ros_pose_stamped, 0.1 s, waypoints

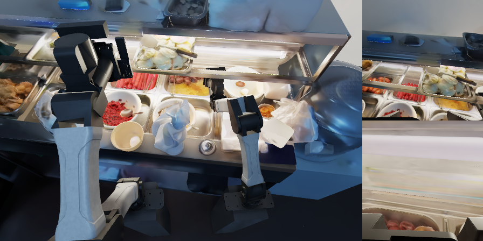R 639 -132 71, 100 0 1, 0 -100 1, 39. L 286 225 472, 98 0 -21, 0 -100 2, 74. Camera -164 47 842, 55 -1 -83, -4 -100 -2
right_pose: {position: {x: 0.6386, y: -0.1319, z: 0.0706}, orientation: {x: 0.704, y: 0.002, z: 0.710, w: 0.005}}
right_gripper: {position: 0.0388}
left_pose: {position: {x: 0.2855, y: 0.2246, z: 0.4719}, orientation: {x: 0.777, y: 0.008, z: 0.629, w: 0.009}}
left_gripper: {position: 0.0740}

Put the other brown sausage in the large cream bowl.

right_pose: {position: {x: 0.6368, y: -0.1606, z: 0.0917}, orientation: {x: 0.664, y: 0.012, z: 0.748, w: -0.007}}
right_gripper: {position: 0.0290}
left_pose: {position: {x: 0.2854, y: 0.2245, z: 0.4720}, orientation: {x: 0.781, y: 0.008, z: 0.625, w: 0.010}}
